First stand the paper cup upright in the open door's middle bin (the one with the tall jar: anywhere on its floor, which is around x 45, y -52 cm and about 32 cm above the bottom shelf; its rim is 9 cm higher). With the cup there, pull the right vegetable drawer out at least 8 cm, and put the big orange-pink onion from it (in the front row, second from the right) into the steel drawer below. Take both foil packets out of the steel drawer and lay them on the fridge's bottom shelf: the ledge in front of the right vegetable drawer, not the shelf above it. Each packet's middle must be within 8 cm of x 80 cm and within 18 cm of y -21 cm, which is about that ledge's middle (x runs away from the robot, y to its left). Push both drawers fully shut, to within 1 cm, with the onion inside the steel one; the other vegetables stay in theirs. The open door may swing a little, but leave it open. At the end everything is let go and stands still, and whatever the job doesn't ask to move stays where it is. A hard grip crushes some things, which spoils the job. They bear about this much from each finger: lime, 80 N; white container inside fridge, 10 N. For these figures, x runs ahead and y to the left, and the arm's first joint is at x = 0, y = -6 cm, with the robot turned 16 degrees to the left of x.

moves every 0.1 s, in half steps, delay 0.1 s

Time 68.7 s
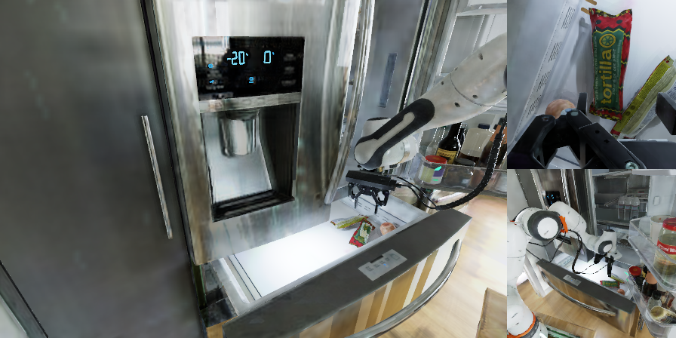C525 R607639445504600495420506559068e629506354

R498552490497500497500
R498546490
R498540490
R498536492
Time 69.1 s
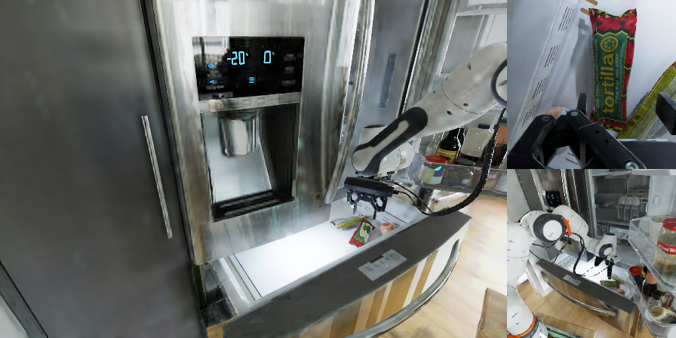C525 R606646445505600494420508559068e628510357

R498534490
R499532489
R499532489498498496500
R499528489
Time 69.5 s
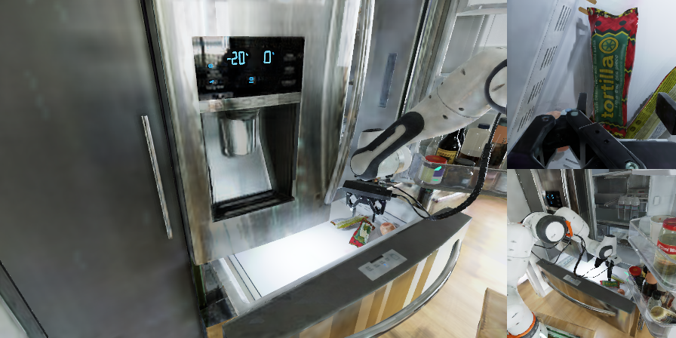C525 R606649445505600493420508559068e627511358

R499522489
R499518487
R499514489
R501512488
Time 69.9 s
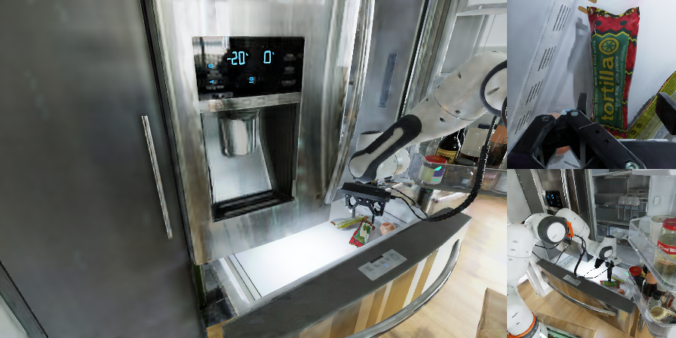C525 R606650445506600493420509559068e626513359

R501512488
R501512488
R499508489
R500504491
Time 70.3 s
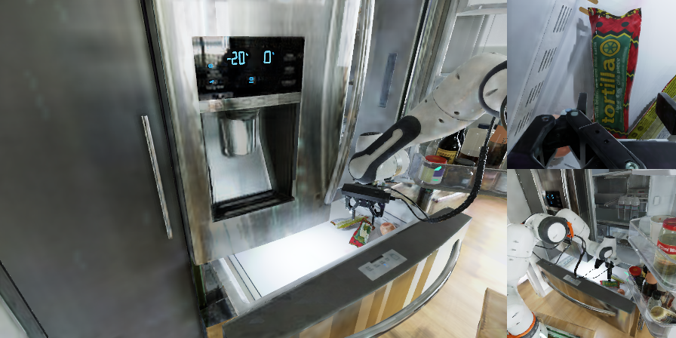C525 R606652444507600493420510559068e626513359

R501500493
R502498495
R503496497
R501496497
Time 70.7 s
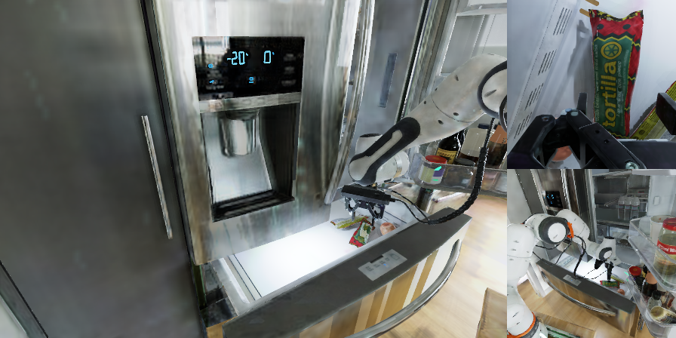C525 R606652444507599493420510559068e626513359

R501496497
R501494497
R501494497
R501494497
R499496498
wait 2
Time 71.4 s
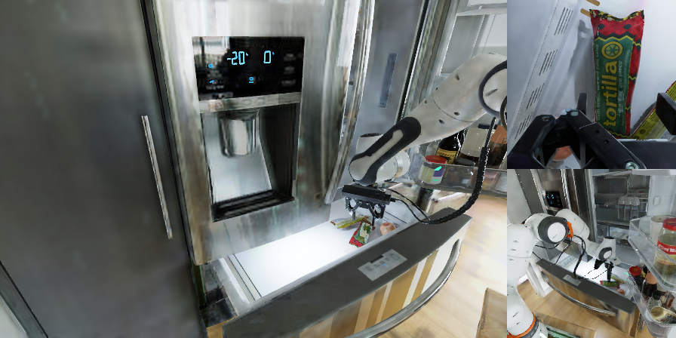C525 R606652444507600493420510559068e626513359

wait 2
R501530497
R503554497
R503572497
R502578499
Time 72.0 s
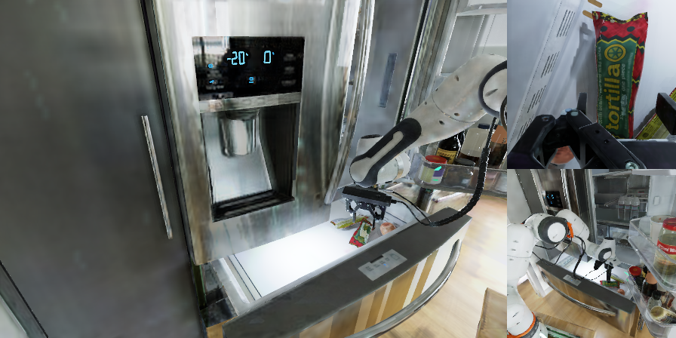C525 R607654442507599493420510559068e626514359

R501574502499500503500
R500562504
R499550507
R498540510
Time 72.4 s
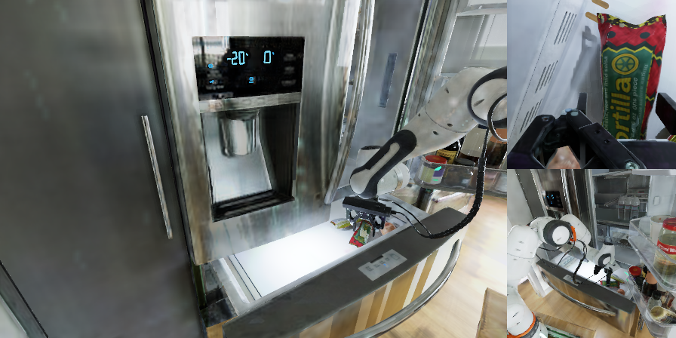C525 R608663440507599492420510559068e625517362

R497536512
R497534512
R497534512
R497536512
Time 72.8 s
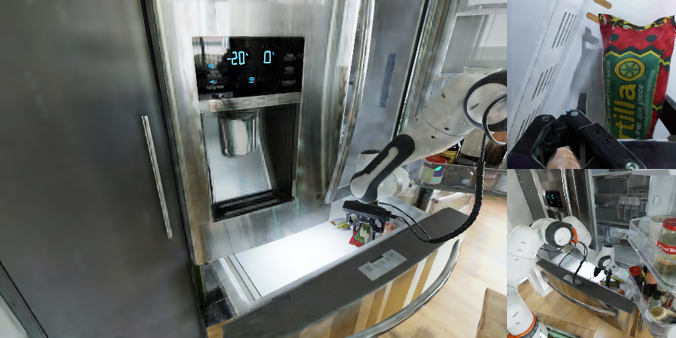C525 R608666440507599492420510558068e625519363

R496532515
R496526515
R494522516
R495518518
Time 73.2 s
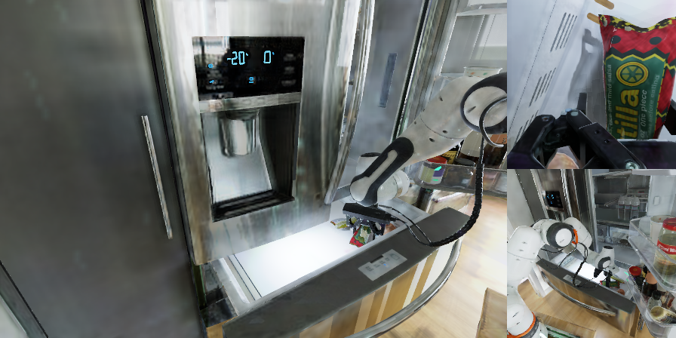C525 R608668439507599492420510558068e624521364

R495516518
R495516518
R495516513
R495514509499500503460
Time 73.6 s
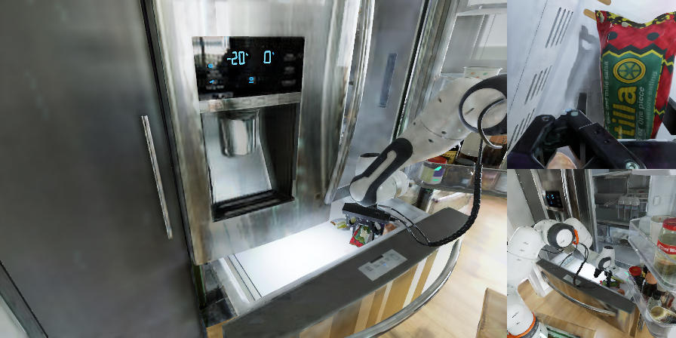C525 R608669441507599493420510559068e624521365

R495508504499500503460
R496502500498498501460
R497498499498498501460
R498496496498498501460
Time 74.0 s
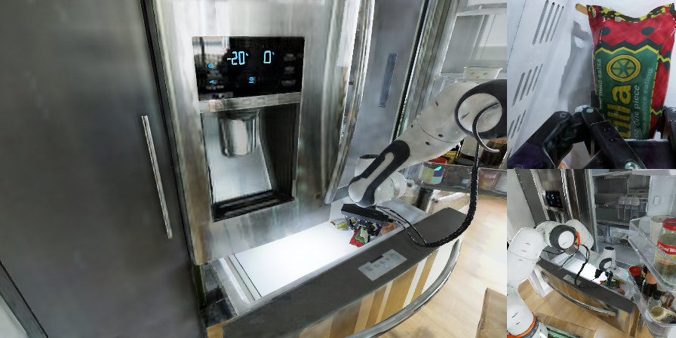C525 R607671442506600493420509559047e624523366

R500498496498500501460
R502498495498500501460
R502498495499500498460
R502498495
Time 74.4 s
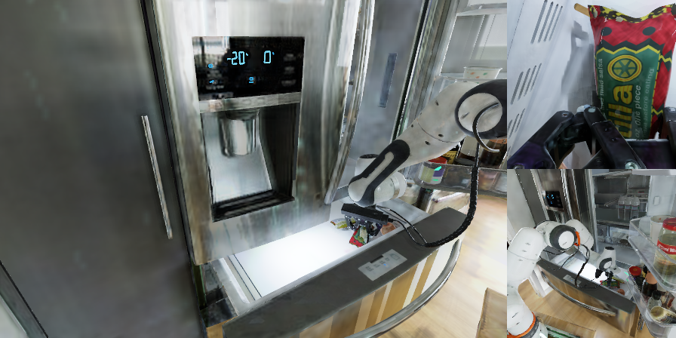C525 R607671442506600492420509559045e624523366

R502498495
R502498495
R502498495
R502498495
R502498495
R502498495
R503498497
R503496497
R504496498
R504496498
R504496498
R504496498
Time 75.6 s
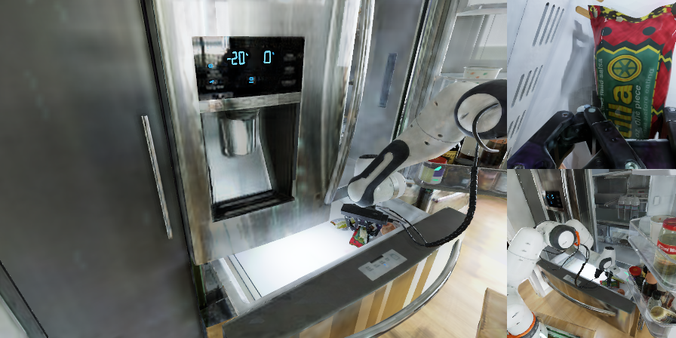C525 R607671442506599492420510559045e624523366

R502496499
hold
hold
hold
hold
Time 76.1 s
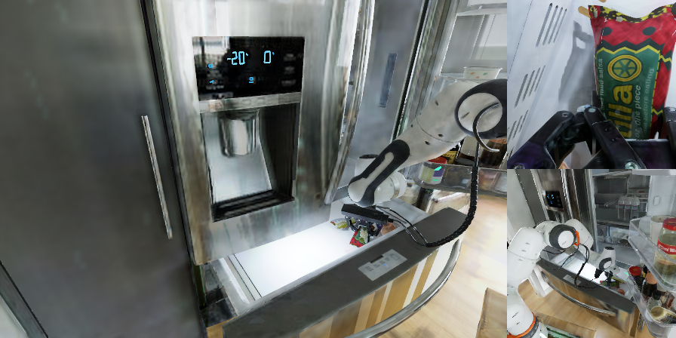C525 R607671441507599492420510559045e624523366

hold
hold
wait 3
R498462505
R493422510
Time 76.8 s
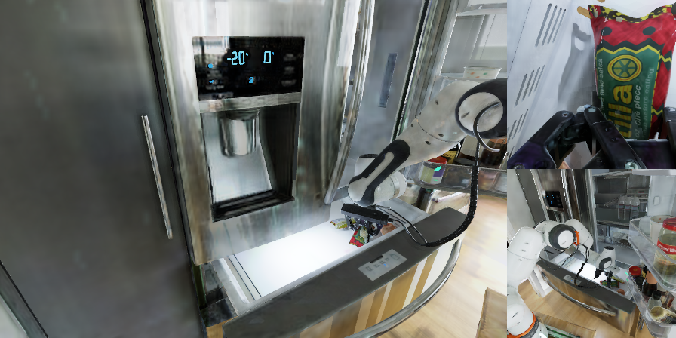C525 R607670442507599492420510559044e624522365

R491384513498502501490
R489360514498504501490
R491346513501510502490
R492344512501516502490
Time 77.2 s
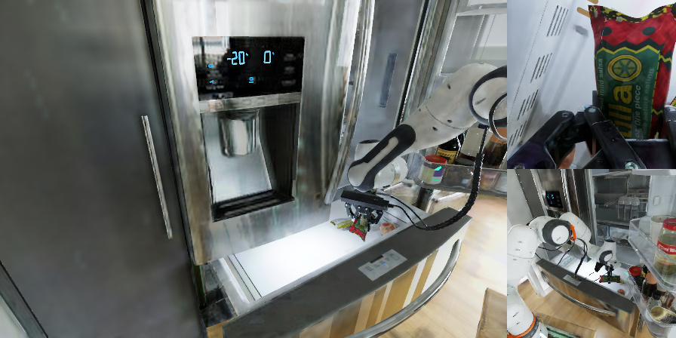C525 R606655444507599492421510560044e625515360

R492346512499522503490
R492346510499524503490
R486350517500526504490
R481354524500528504490
